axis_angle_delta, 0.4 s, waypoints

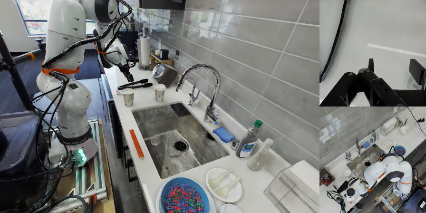R 349 480 126, 33 7 -94, 20 -98 -1, 59. Camera 129 -602 657, 33 76 -56, 93 -36 5

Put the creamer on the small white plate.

position: -13.9 4.8 -3.0; rotation: 0.20 -0.62 0.76 19.4; gripper: 5.8
